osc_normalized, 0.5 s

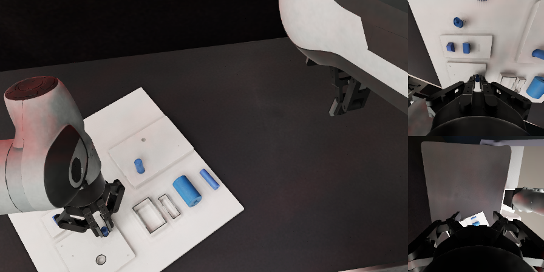R 339 -252 316, 2 -1 -100, -100 -3 -2, 85. L 300 131 44, -26 -6 -96, 42 -90 -6, 12. Camera 1 -6 797, 51 -10 -85, -20 -98 0

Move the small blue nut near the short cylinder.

[0.000, 0.000, 0.000, 0.000, 0.000, 0.000, -1.00, -0.007, -0.002, -0.024, -0.026, -0.012, 0.001, 1.00]
